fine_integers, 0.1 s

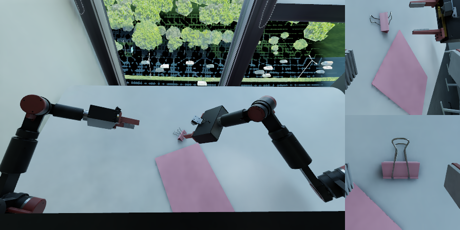R 492 -81 87, 30 57 -77, 88 -47 0, 69. L 473 150 155, 7 -90 -43, -34 -43 84, 70. Base. Head 0 52. Camera 109 3 684, 61 -1 -79, -1 -100 1
49173,-8087,8749,-22805,-13661,-8287,6877,47281,15038,15514,20083,-3078,2931,7000,0,0,0,0,9067

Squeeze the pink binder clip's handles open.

49358,-8451,8655,-22822,-13723,-8292,6970,47276,15033,15514,20096,-3065,2918,7000,-3,-7,-2,-1,9049
